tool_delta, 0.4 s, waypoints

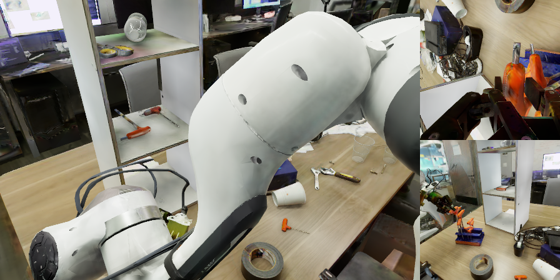R -85 560 456, 40 65 64, -32 76 -57, 29. Camera 836, 0 53 85, 100 0 0

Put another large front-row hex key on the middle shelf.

R510474474499503497471
